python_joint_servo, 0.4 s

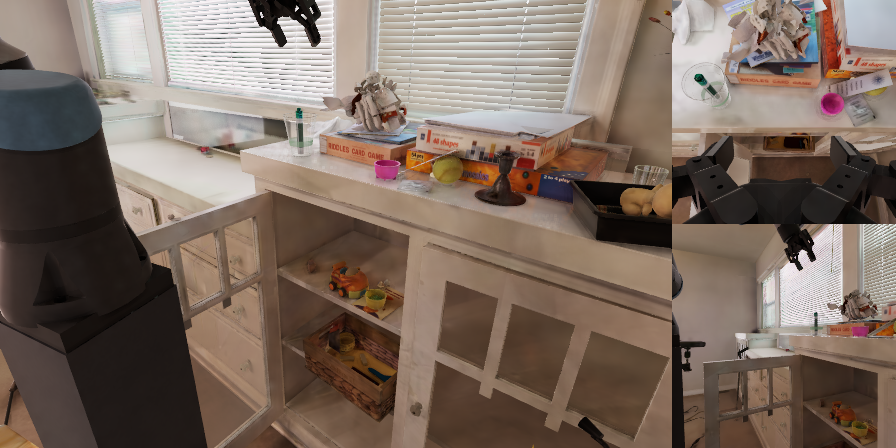R joints -196 -103 127 -146 -89 -2, 499 -3 281, 52 -14 -84, -25 -97 1, 84. Camera -224 -439 271, 82 40 -41, 44 -90 0
arm.servo_j([-3.428, -1.799, 2.212, -2.547, -1.557, -0.029])
arm.gripper.move(0.084)

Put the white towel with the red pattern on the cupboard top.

finish()
